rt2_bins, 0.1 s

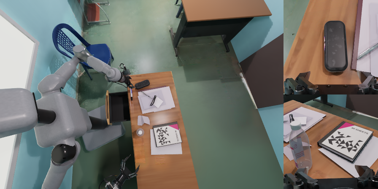R 297 -446 451, 75 31 -59, 38 -93 0, 88. L 536 122 373, 42 -3 -91, -7 -100 0, 88. Camera 424 -282 1364, 13 26 -96, 90 -44 1

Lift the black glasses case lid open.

0 143 141 139 130 125 136 23 142 126 116 128 128 130 22
